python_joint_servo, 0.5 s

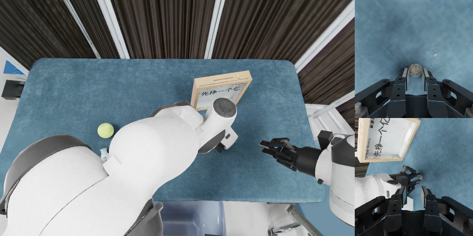R joints 0 -22 -23 -159 55 135 -75, 405 -288 224, 40 58 -71, -41 -58 -70, 28. L joints -35 34 -3 -115 4 148 43, 472 -117 20, -1 1 -100, -78 62 2, 23. Camera 222 -7 835, 39 3 -92, 10 -99 1
right.servo_j([-0.004, -0.379, -0.402, -2.782, 0.966, 2.365, -1.302])
right.gripper.move(0.028)
left.servo_j([-0.607, 0.594, -0.052, -2.006, 0.063, 2.584, 0.752])
left.gripper.move(0.023)

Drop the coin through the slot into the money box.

right.servo_j([0.098, -0.342, -0.313, -2.784, 1.132, 2.464, -1.302])
left.servo_j([-0.303, 0.511, -0.282, -2.003, -0.232, 2.444, 1.069])
left.gripper.move(0.000)
